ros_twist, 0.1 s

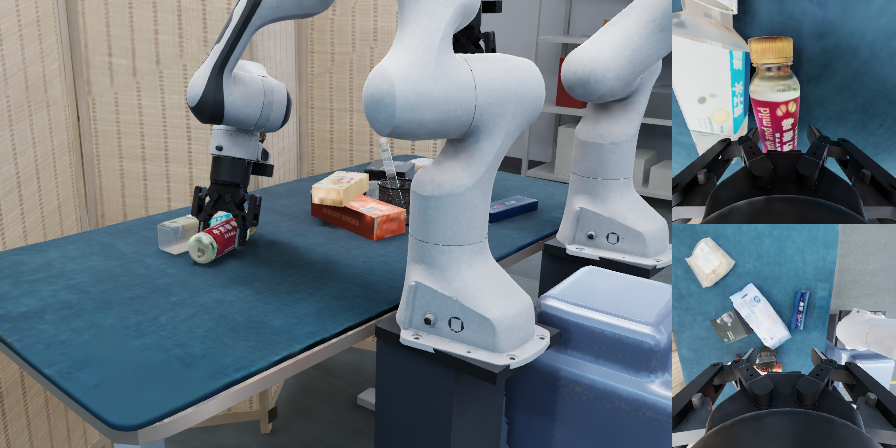R 322 -250 300, -3 -2 -100, -100 -2 3, 85. L 492 275 30, -8 29 -95, -96 -28 -1, 72. Camera -563 1081 481, 65 -69 -30, -73 -69 0

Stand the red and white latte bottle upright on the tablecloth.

right_twist: {linear: {x: 0.000, y: 0.000, z: 0.000}, angular: {x: 0.00, y: 0.00, z: 0.00}}
right_gripper: {position: 0.085}
left_twist: {linear: {x: -0.003, y: -0.002, z: 0.001}, angular: {x: 0.00, y: 0.00, z: 0.00}}
left_gripper: {position: 0.072}
